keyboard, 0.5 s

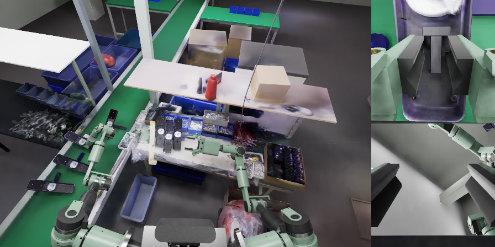R 23 948 629, -98 -17 6, -16 69 -70, 58. L -686 1196 779, -55 82 18, 31 0 95, 20. Camera 1244, 1 77 63, 100 -2 0

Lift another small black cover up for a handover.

R> z2 L> d12 r29 s6 z3
